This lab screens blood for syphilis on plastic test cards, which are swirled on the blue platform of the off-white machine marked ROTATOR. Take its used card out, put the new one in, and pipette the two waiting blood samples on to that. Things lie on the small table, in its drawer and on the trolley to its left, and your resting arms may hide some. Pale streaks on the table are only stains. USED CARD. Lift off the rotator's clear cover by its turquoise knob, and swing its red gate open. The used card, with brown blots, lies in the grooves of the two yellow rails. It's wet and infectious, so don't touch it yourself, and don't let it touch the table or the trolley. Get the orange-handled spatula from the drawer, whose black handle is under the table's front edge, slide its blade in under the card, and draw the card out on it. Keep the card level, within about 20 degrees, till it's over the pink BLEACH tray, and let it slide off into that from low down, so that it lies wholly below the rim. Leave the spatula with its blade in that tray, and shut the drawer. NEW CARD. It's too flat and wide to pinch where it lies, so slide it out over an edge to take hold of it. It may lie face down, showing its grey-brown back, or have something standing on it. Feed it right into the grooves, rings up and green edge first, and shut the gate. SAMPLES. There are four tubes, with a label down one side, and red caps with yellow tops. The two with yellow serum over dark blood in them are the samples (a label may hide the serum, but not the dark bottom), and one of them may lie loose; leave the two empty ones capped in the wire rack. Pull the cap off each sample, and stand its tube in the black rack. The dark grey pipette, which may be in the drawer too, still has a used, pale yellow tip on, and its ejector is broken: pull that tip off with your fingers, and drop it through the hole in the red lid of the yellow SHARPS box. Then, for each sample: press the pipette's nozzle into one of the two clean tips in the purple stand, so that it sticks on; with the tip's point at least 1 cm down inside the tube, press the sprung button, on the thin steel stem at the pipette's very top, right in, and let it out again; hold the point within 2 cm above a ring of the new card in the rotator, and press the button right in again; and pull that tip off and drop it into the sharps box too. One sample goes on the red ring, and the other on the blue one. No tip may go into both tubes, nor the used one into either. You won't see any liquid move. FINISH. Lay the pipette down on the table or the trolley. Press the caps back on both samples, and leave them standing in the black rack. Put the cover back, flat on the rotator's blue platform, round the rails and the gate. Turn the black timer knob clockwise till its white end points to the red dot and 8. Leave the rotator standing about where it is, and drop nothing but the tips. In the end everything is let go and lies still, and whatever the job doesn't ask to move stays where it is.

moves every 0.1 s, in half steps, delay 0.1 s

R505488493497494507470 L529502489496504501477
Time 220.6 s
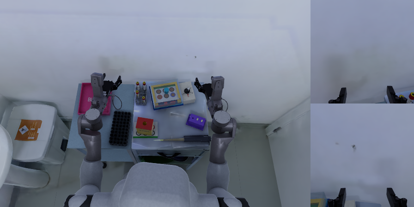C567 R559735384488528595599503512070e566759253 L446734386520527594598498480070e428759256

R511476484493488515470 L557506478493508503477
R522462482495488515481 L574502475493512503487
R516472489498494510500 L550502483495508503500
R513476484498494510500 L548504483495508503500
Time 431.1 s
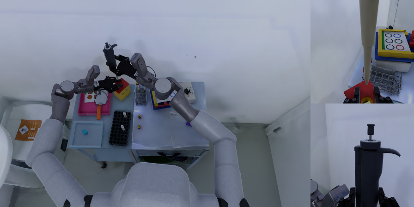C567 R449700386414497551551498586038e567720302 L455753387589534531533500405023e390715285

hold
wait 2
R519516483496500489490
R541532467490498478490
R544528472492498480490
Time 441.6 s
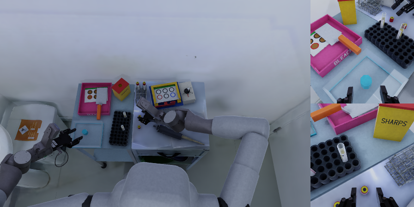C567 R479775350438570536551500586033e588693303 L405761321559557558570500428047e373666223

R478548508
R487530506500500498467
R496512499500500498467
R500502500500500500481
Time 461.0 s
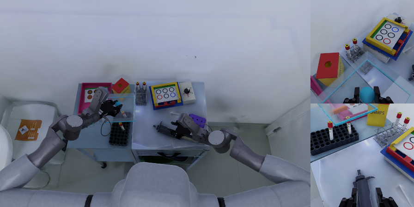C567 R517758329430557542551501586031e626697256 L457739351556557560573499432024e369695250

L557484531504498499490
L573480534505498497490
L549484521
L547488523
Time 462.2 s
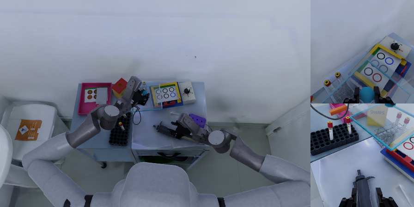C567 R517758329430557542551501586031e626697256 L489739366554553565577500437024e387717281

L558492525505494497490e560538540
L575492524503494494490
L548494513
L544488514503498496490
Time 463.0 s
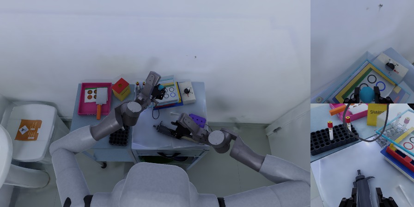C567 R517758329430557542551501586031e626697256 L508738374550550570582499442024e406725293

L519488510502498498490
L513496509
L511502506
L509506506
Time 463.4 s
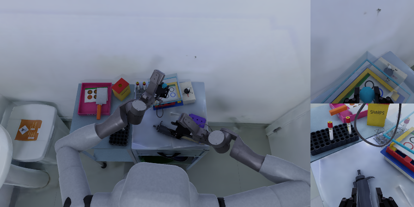C567 R517758329430557542551501586031e626697256 L511738375550550571582499443024e410725295

L509508506
L509508504
L509506504502498498490e511512498
L507504503e511512498
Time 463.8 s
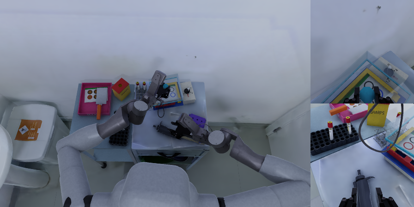C567 R517758329430557542551501586031e626697256 L513740376549550572582500443024e411726295

L506498501
L501492504
L501490504
L501490504
L502490502
L502490502
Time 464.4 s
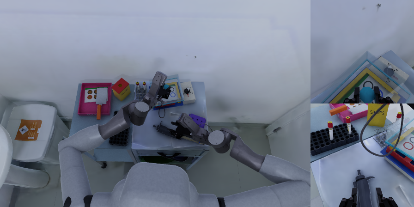C567 R517758329430557542551501586031e626697256 L513742376549549572583500444024e412728295

L502492502
L502494500
L502496500
hold
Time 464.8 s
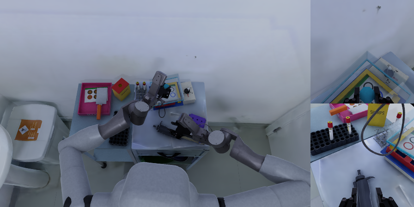C567 R517758329430557542551501586031e626697256 L514741376549549572583499444024e412728295

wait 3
L498506500
L498512498
L499516496
L497518495
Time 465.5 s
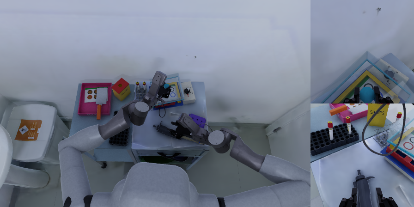C567 R517758329430557542551501586031e626697256 L514741377549548573583500444024e412728294

L496518497
L497518495
L497520495
L495522495500502500490
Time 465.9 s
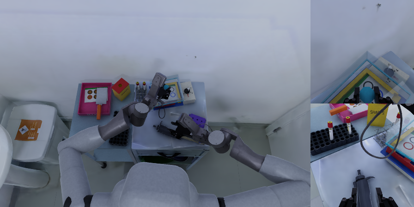C567 R517758329430557542551501586031e626697256 L513743376549548572583499444024e411728294

L497520495
L496520497
L500520500
L500518502
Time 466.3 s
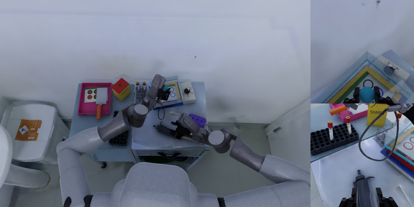C567 R517758329430557542551501586031e626697256 L513745376550547572582500443024e410729293

L501514504495500503490
L505512507
L505506507
L503512505495500505490
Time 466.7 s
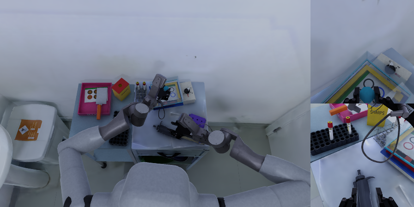C567 R517758329430557542551501586031e626697256 L514748377550549571582499443024e412729293

L503514505490500508490
L503510505493500507490
L501508504
L500514500496500501490
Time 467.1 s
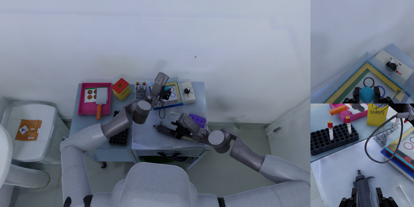C567 R517758329430557542551501586031e626697256 L514750378548554569582500443024e414728295

L500516500
L498518498
L499518496
L499518496
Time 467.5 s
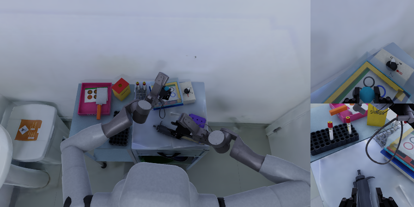C567 R517758329430557542551501586031e626697256 L514751378548555569582500443024e414728295

L498514498
L498510498
L498508498
L498508498
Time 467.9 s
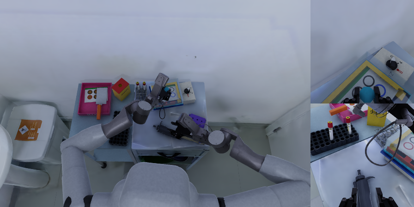C567 R517758329430557542551501586031e626697256 L514753378548555568582500443024e414729295

L498508498
L498506498
L498504498
hold
hold
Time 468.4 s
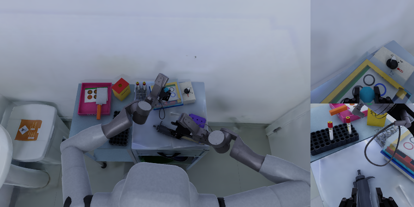C567 R517758329430557542551501586031e626697257 L514753378547555568582500443024e414729295

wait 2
R516494521504490489500 L500500500500500502521
R533490543506478477500 L502500500500500502521
R541480563511474474500 L502498500500500500517
R537478564511474476500
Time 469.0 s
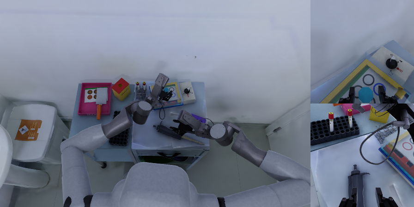C567 R521758333432564535540494591031e625696259 L514753377547556568582500443042e414729295

R535478562509474475500
R533480561507472475500
R531480563508472477500
R529480562508472477500
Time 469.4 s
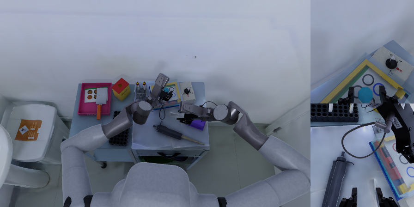C567 R528755344438575524517484597031e622693268 L514753377548556568582500443043e414729295

R524486553506476479500 L488476488
R517488548505480483500 L479452474
R516494542505482485500 L477436471
R516496544505482485500e474496538 L466450467
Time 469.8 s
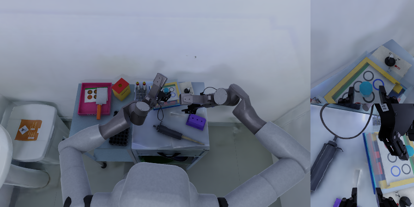C567 R533752354446582517497478598031e617690278 L511748374547557568582500443043e411728294

R516496544505482483500e470496541 L454462463
R512496543505482485500 L449476458
R513498541503482484500 L447480457
R514502543503482482500 L443482457
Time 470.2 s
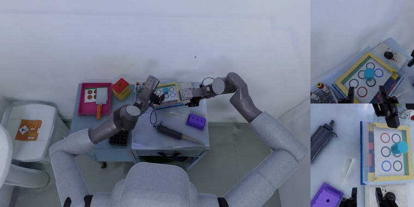C567 R537752362454588512480477595031e611688285 L502740366547556568582500443043e403726289

R514502545505482483500 L443484457
R514502545503482482500 L445484457
R514504545501482482500e447472543 L443484457
R511506547501482482500e443470542 L443484459
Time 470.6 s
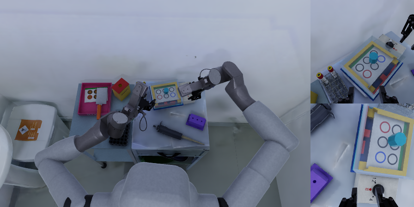C567 R540753370464593508464478591031e602685294 L491737357547556568582500443043e392724281

R517508552502482480500 L466490475
R515508552499482482500 L489498492
R510508543499484484500
R503508525500492490500
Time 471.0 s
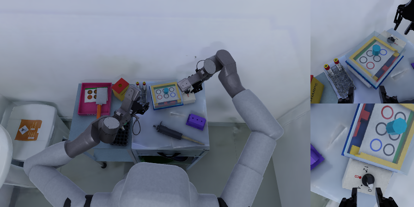C567 R544754380476597504449484584031e590682302 L485735353547556568582500443043e386721276

R499516514499496496500e467488514
R500524510e469488512
R506520511499498494500
R502514509
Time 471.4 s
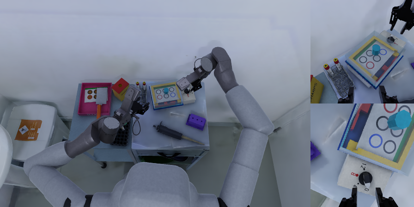C567 R544757383479598503446486583031e583681305 L485735353547556568582500443043e386721276

R497516506500498498500
R499518504498496498500
R499516504
R497516506e478494506
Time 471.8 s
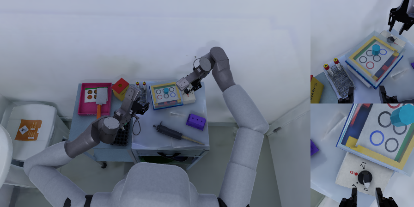C567 R544760384481598502444487582031e580682306 L485735353547556568582500443043e386721276

R498510502e485490503
R506502503
R499498504
hold
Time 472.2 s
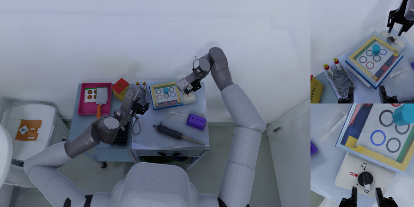C567 R544762384481598502444488582031e578682307 L485735353547556568582500443043e386721276

hold
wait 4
R492516499
R488532498
R491542496
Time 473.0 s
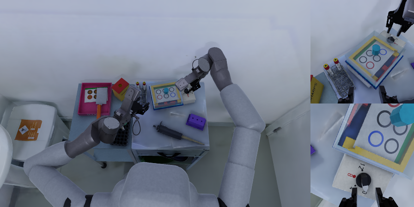C567 R543763385481598502444487582031e577682307 L485735353547556568582500443043e386721276

R493542497
R498524500500500498469
R500508498500500498469
R502500500500500500482
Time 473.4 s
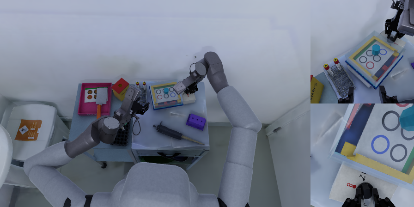C567 R542769384481598502443488581015e576685308 L485735353547556568582500443043e386721276

R500500500500500500489
R500500500500500500489
R500500500500500500489
R500500500498516502490
R500500500493534503490
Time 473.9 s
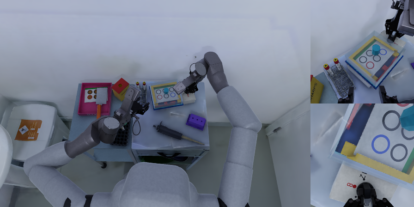C567 R542770384481598502445488583011e576685308 L485735353547556568582500443043e386721276

R500500500493538505490e505488497
R500500500495538505490e507486497
R502500500495536505490
R500500500495536507490
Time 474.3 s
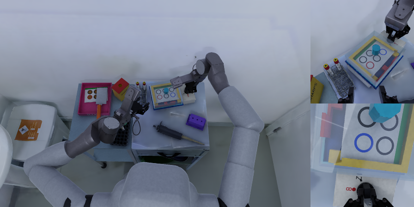C567 R542769384479598503471491595011e577684307 L485735353547556568582500443043e386721276

R500500500495538507490
R500500500495536507490
R500500500494536509490
R500500500496538509490
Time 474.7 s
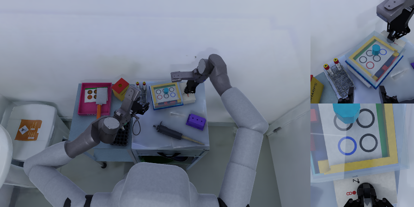C567 R542769384475597505499494600011e581683306 L485735353547556568582500443043e386721276

R500500500496538509490
R500500498496536509490
R500500498498536510490
R500500498498536510491
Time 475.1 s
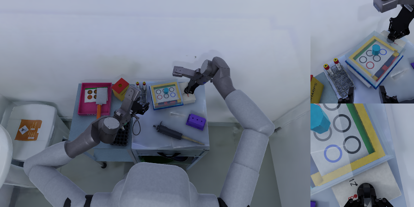C567 R542769385471595510527498596010e586684304 L485735353547556568582500443043e386721276

R500500498498536510491
R500498498500538510491
R500498498500538510491
R498500498500536512491
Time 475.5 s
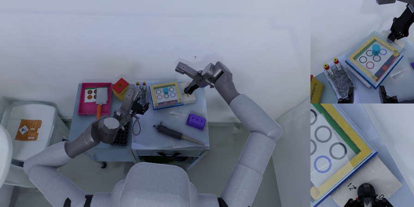C567 R542769385469593519553501585010e592685301 L485735353547556568582500443043e386721276

R498500498500536512491
R498500498502538511491
R499500496504538511490
R499500496504536511490
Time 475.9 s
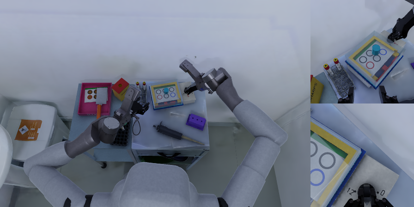C567 R542769385469591529575504566010e598690297 L485735353547556568582500443043e386721276

R499500496502536511490
R499500496502538511490
R499500496504538511490
R499500496506536509490
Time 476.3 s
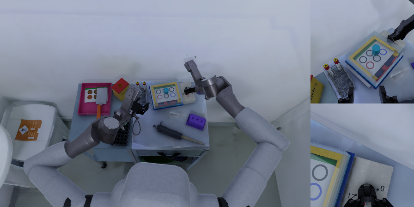C567 R542769385473587540590508542011e603697293 L485735353547556568582500443043e386721276

R497500495506536509490
R497500495504536509490
R497500495503520505514
R496502497500504502513e501514496
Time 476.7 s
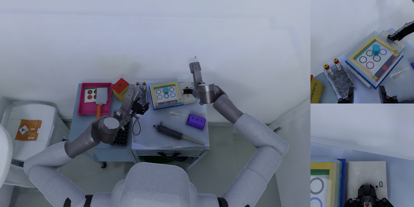C567 R542769385480584550598512519012e605702290 L485735353547556568582500443043e386721276

R496502497500500502511e500512498
hold
hold
hold
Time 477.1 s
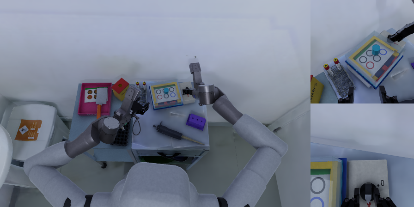C567 R541769384480584550598512518023e605703290 L485735353547556568582500443043e386721276

hold
R506472489
R511448476
R511430474
R511432472
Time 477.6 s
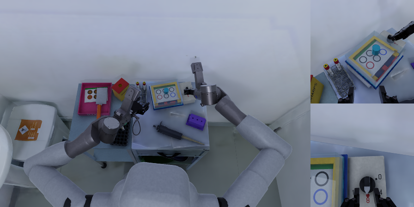C567 R543763381480584550598512517023e607701288 L485735353547556568582500443043e386721276

R507458485
R503484496
hold
hold
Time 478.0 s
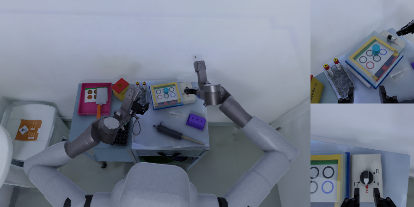C567 R544756378480584551598513518023e610699286 L485735353547556568582500443043e386721276

hold
hold
hold
hold
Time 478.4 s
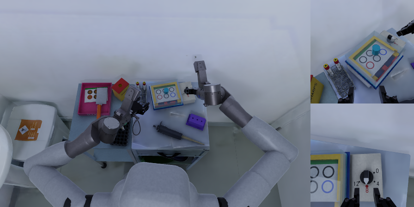C567 R544756378480584551598513518023e610699285 L485735353547556568582500443043e386721276

hold
hold
hold
hold
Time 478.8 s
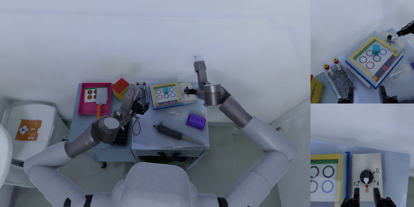C567 R544756378480584551598513518023e610699285 L485735353547556568582500443043e386721276

hold
hold
hold
